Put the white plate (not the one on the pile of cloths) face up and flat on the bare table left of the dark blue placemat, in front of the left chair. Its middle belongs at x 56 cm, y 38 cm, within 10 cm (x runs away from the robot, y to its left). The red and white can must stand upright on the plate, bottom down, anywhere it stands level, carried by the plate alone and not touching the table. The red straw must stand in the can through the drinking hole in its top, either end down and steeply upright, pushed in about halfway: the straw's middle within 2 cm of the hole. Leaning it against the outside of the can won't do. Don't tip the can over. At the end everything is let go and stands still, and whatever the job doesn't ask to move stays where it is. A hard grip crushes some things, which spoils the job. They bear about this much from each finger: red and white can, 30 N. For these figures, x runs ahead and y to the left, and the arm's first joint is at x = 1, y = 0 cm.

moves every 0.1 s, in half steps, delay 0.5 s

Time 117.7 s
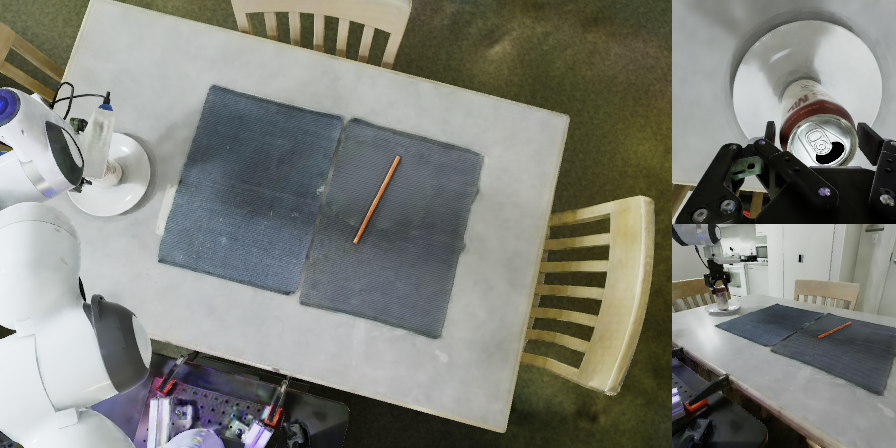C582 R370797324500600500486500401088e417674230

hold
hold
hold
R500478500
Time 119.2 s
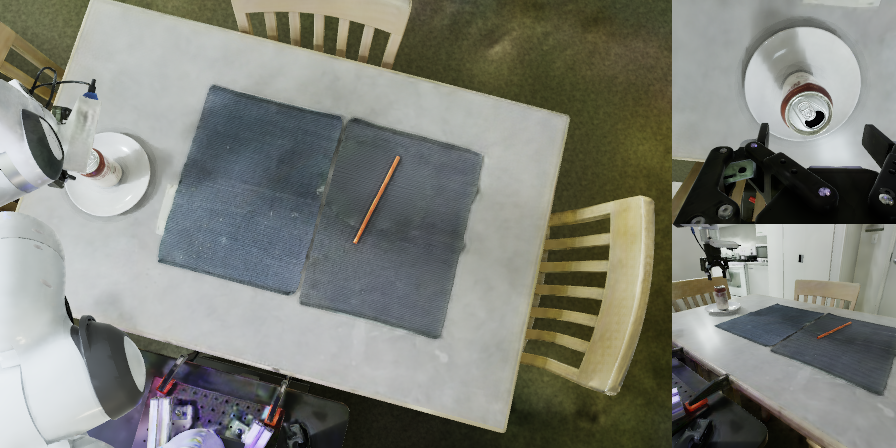C582 R370777323500600501484501401088e418666223

R497506506
R496506507
R494504508
R494502508
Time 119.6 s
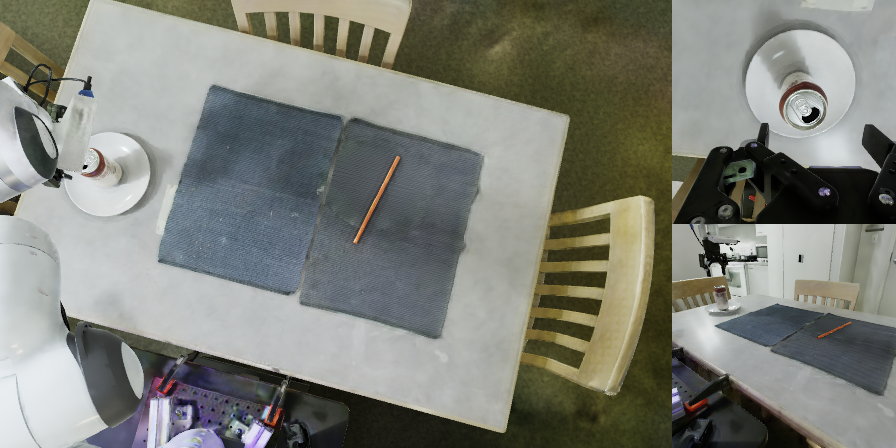C582 R370775323501600501485501401088e418665222

R496500510
R497498508
R499498504
hold
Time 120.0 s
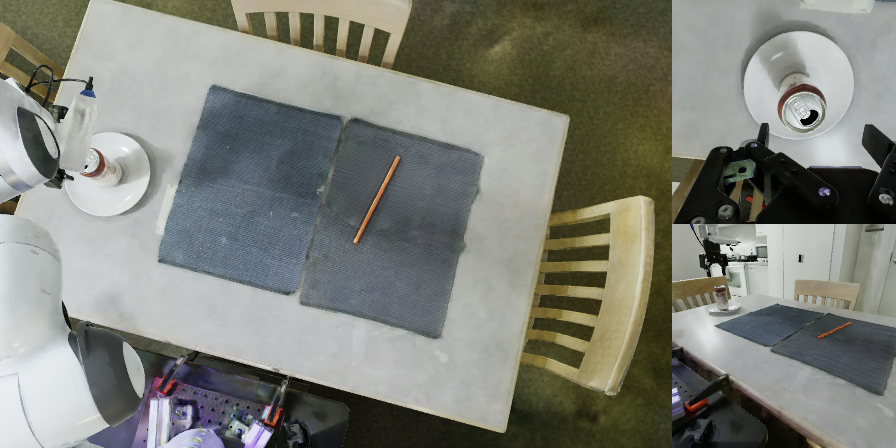C582 R371776322500600500485500401088e418665222

hold
hold
hold
R531504495501492496460
